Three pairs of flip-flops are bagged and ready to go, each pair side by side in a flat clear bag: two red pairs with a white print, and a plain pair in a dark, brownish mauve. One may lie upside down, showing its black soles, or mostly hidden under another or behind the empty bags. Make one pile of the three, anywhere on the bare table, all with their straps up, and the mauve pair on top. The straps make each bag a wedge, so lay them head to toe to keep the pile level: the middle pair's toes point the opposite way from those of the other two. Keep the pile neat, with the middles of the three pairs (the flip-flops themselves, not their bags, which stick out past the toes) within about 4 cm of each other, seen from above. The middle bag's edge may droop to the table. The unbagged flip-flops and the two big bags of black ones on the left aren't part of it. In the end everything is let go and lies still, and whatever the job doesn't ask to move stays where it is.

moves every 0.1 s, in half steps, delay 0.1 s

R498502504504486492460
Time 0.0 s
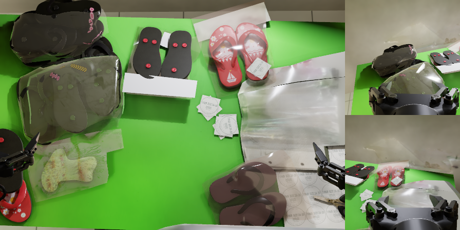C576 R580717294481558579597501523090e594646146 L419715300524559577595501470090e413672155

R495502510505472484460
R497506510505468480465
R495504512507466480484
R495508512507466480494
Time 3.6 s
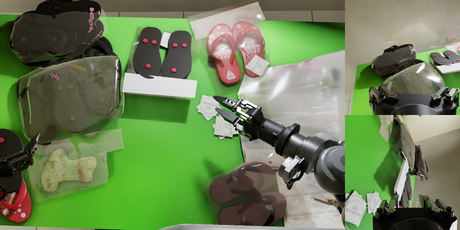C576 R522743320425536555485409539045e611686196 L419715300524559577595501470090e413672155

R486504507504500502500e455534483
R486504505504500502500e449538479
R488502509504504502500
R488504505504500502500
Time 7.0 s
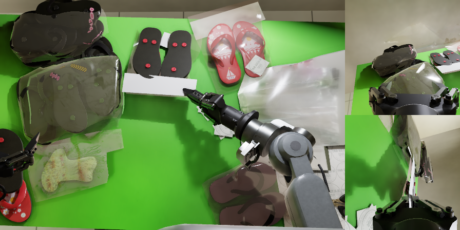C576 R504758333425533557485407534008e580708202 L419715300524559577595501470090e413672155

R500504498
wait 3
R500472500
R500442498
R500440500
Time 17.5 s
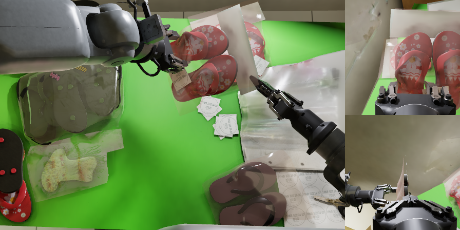C576 R537713326433520572551582525004e609682184 L506728345547584528531513406059e409605300

R498498500500498502532
R504504502498502498525
R506508502498502498508
hold
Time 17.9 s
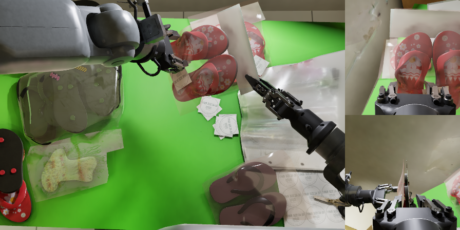C576 R536712326432520571551582526034e609682184 L506727345547584528531513406059e409605300

R504504502
R502502502
hold
R521494481
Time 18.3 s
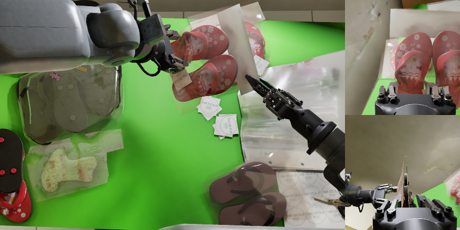C576 R537713326432520571551582525034e610681183 L506727345547584528531513406059e409605300

R542490457
R551492447e529426456
R551494445e530420458
R528500462498498496539 L489514477494492504490
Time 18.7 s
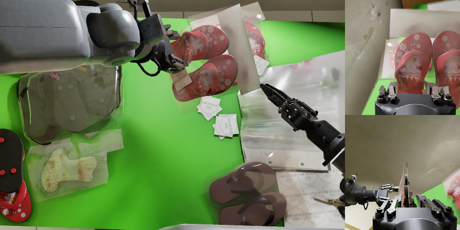C576 R545710318433518571550583526034e612673177 L506727345547584528531513406059e409605300

R509504485498500498539 L477528451488482509490
R500500498500500500528 L476532435487482511490
R500500500500500500510e514484507 L478534433485484511490
Re517482509 L478534435484482509490
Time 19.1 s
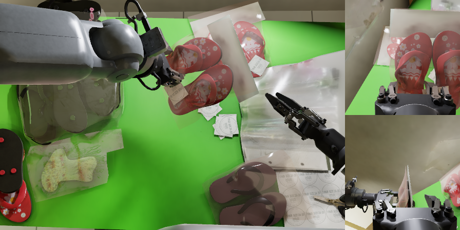C576 R547710316433520571551582525072e614668175 L502732337538589526542509410059e409606300

R496504494 L478534437486482509490
L478534433487482511490e517504509
L480534433485482511490e523502511
L478534435487484511490
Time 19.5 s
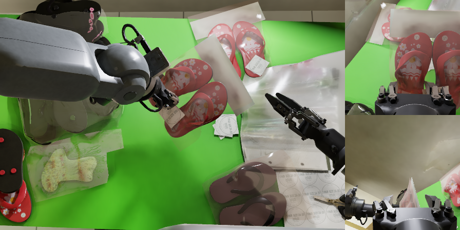C576 R547710315432520571551582525072e616666176 L497739324528593522554504416059e410608301

L474528435487480511490
Re512488507 L476524425485480511490
Re512488507 L484518435486484509490e521502509
L484514437487482511490e523500509
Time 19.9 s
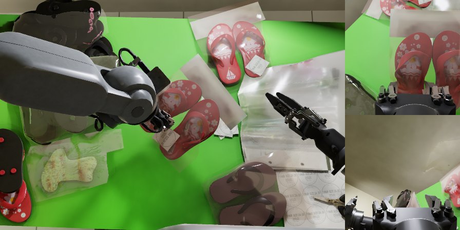C576 R547710315433520571551582525072e617665176 L492744312518597516566500425059e413610303

L474512435485480513490
L482510439486484509490
L484514439488484509490
L482518431487480511490
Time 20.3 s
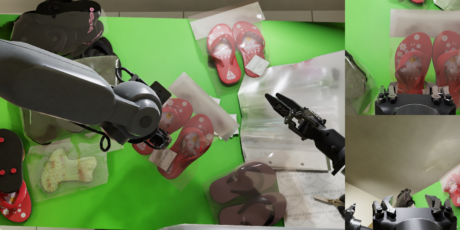C576 R547710315432520571551582525072e617665176 L487747300508599508576499435059e416611304

L484516437486484509490
L489534451488488507490
L490552459490488507490
L485562457490486509490e500576506
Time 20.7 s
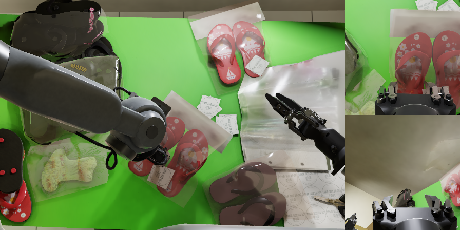C576 R547710315432520571551582525072e617664176 L485752289502600500583499445059e418617305

L488540473494492506490e488560499
L497538482496496500490
L500546492498496500490
L493552490
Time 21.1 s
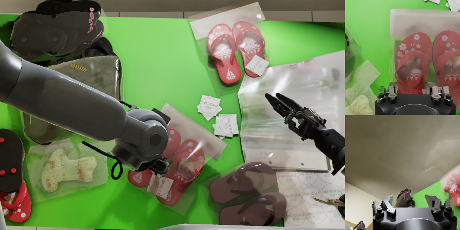C576 R547710315433520571551582525072e617664176 L483761284499600497586500449059e418628306

L496548496
L498532498
L498518498
L498508498500500500514
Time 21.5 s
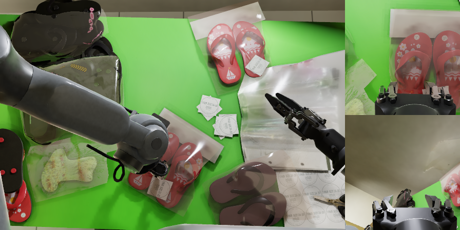C576 R547710315433520571551582525072e617664176 L483769283498600496587500450059e420633306

L498504498500500500514
L498502496498500500511
L498502496
L496502498
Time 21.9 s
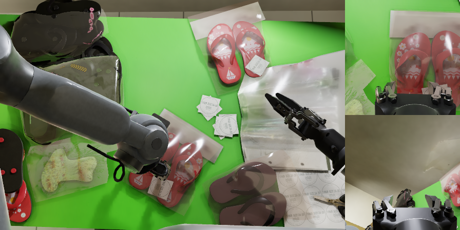C576 R547710315433520571551582525073e617664176 L483769283498600496587499450071e420633306

L498502498
hold
L498472498
L498440500
L504434504
L496436502
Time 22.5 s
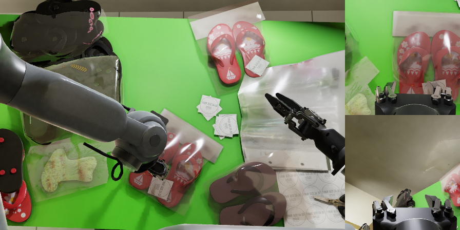C576 R547710315433520571551582525073e617664176 L482763283498600495587500451071e418629306

L484432497
L480428499e447460477
L490456499e461486482
L486458497
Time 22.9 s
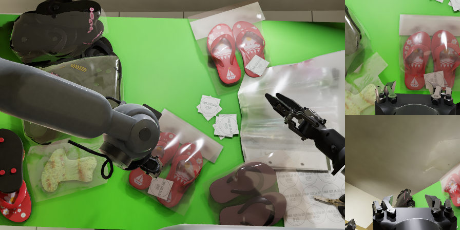C576 R547710315433520571551582525073e617664176 L478750283498600495587500450071e410620303

L472444496
L466434498
L478458497
L464476494
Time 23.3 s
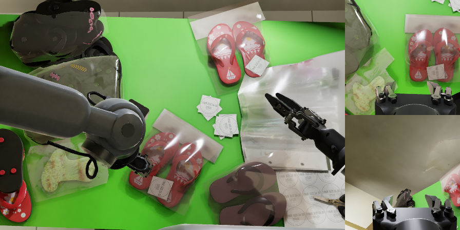C576 R547710315433520571551582525073e617664176 L473740282498600495587499451071e401613297

L439480492
L431478490
L459486492
L459496492
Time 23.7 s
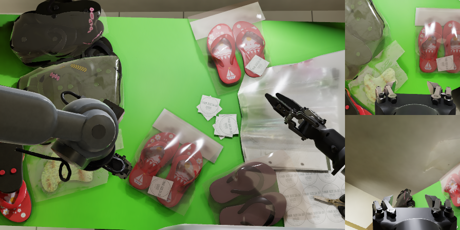C576 R547710315433520571551582525073e617664176 L462736281498600495587499451071e390609288

L441498491
L427498488
L453498493e478472465
L455500493e486464469
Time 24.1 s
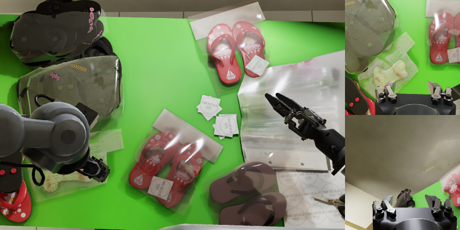C576 R547710315433520571551582525073e617664176 L451736279498600495587499450071e379608277

L436498496
L429500488
L453500493e486472463
L464494494e503458480
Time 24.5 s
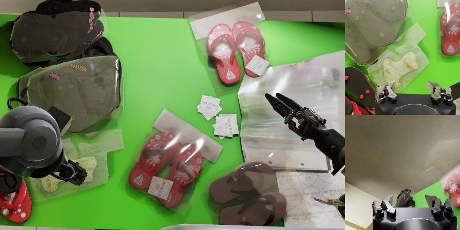C576 R547710315433520571551582525073e617664176 L440736277498600495587499450071e373604267

L460490498
L466490496
L474492498e507464486
L480494499e522452503
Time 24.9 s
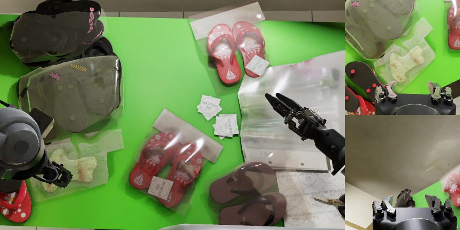C576 R547710315433520571551582525073e617664176 L433735276498600495587499450071e371599261

L478494499
L484496499
L488496499e527462512
L490496501e539450522
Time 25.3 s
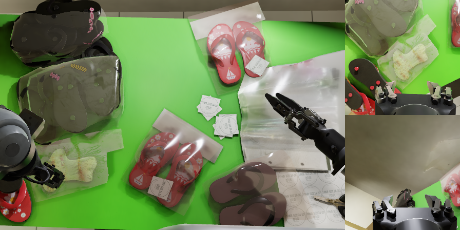C576 R547710315433520571551582525073e617664176 L429734276499600495587499451071e374593261

L482494501
L486496501
L494498500e523476513
Le523478517
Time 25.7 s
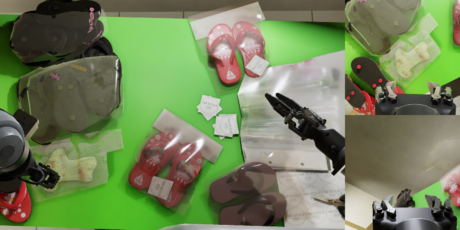C576 R547710315433520571551582525073e617664176 L427733276498600495587499450071e378587262

L496498500
hold
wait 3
R502502502e504498504
R508508506498500494500e515488511
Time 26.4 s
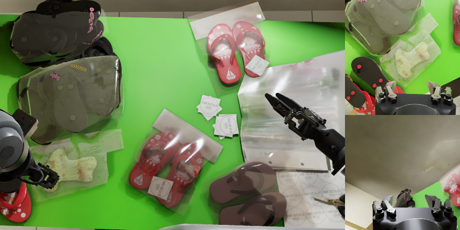C576 R547710315433520571551582525073e618664177 L427733276498600495587499450071e380584264

R515518511493498488500e527474524
R521522517493498482500e540460538
R527528520491498477500e551446551
R527534524488496473500e556434567
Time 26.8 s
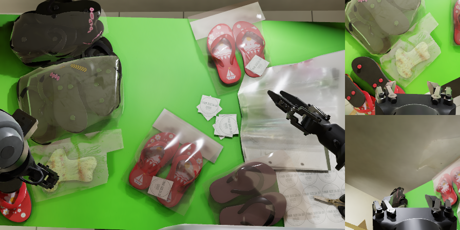C576 R550714318435529570558578521073e624658183 L427733276498600495587499450071e381584264

R526534529488494469500e559426585
R524534533488492467500e556416599
R520534535488492463500e549412613
R514536539488492461500e538410628
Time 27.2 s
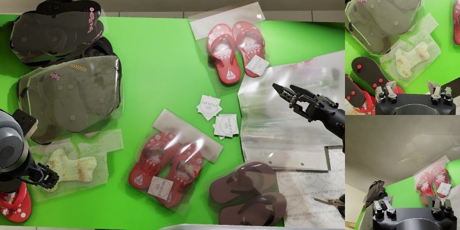C576 R557721324442549565574566516073e634643199 L427733276498600495587499450071e381584264

R500534538488490463500e524410641
R490532539488488461500e509412650
R480534533488486461500e491418655
R472530534492486462500e475424654
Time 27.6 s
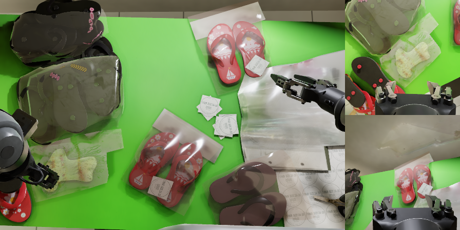C576 R558729332456569558588545514073e638626226 L427733276498600495587499450071e381584264

R466530530494486464500e459432653
R455532519492486466500e444444646
R449530513492486466500e434454638
R444526509494486470500e427464627
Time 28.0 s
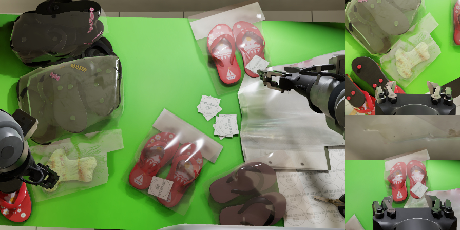C576 R553735337471581551596523518073e630614255 L427733276498600495587499450071e381584264

R444524503496486474500e424472611
R448524497499488476500e425480595
R451520493499490480500e430488578
R457516489497490486500e441492560
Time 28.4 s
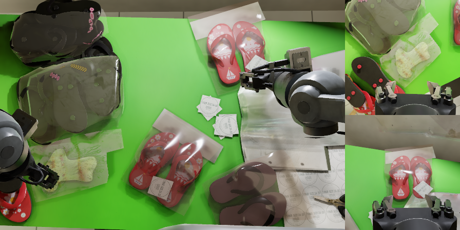C576 R544740338484587547597505523073e616609275 L427733276498600495587499450071e381584264

R467512492497492490500e456494543
R480506497500496494500e473498526
R490502501e489500511
hold
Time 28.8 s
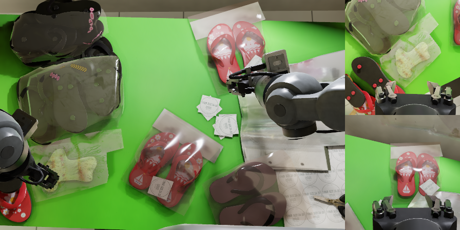C576 R539742336488588545596499527073e609608283 L427733276498600495587499450071e381584264

hold
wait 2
R493520522498500498500
R486542541496500498500
R483554549496498498500
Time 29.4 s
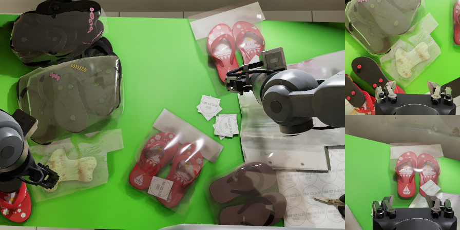C576 R538745338488589545596499527073e606609285 L427733276498600495587499450071e381584264

R490536529
R490536531496498498500
R484546539494500498500
R485550547496500498500
